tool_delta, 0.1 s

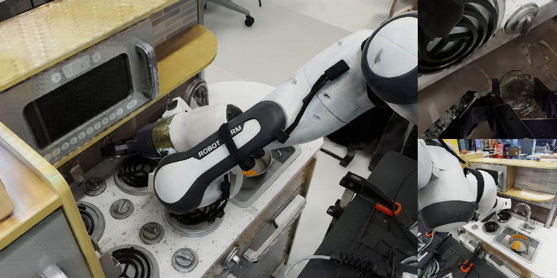R -215 658 627, -78 54 31, -59 -49 -64, 44. Camera 804, 0 70 71, 100 0 0

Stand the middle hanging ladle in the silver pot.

R498503499500500500460
